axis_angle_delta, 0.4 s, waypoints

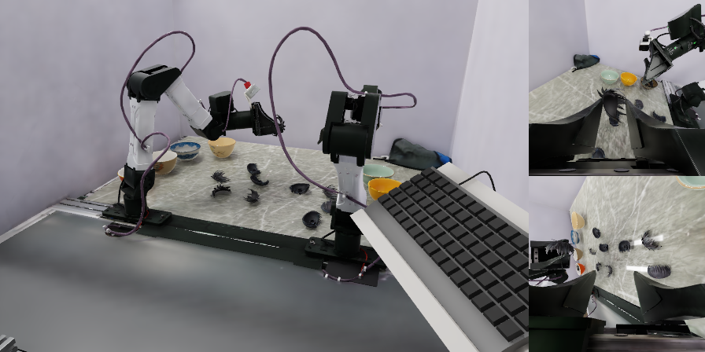R 269 -210 183, 66 47 -59, -11 -71 -69, 79. L 339 -25 216, 32 -94 11, -94 -30 16, 46. Camera -875 -388 592, 87 30 -40, 32 -95 0

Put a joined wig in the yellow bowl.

right position: 2.7 5.8 4.0; rotation: 0.99 -0.14 0.09 22.8; gripper: 8.0
left gripper: 3.9
